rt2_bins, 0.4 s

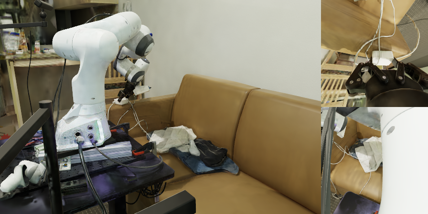R 426 662 272, -23 52 -83, -93 -38 2, 72. Camera -272 -900 752, 51 80 -30, 84 -54 0

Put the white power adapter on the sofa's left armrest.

0 128 129 126 128 128 128 150
